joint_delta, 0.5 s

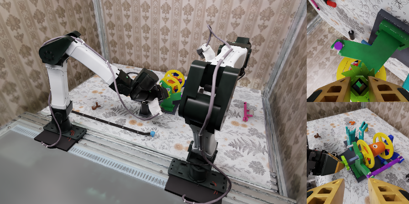R joints -10 65 62 -55 -59 -54, 266 -204 274, 42 79 -45, 89 -46 1, 27. L joints -69 101 57 8 -37 110, 264 -81 136, 80 -37 -47, -2 77 -63, 20. Camera -405 -304 598, 76 31 -58, 38 -92 0

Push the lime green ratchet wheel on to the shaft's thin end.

R500500500500500500501 L506508510494501507480
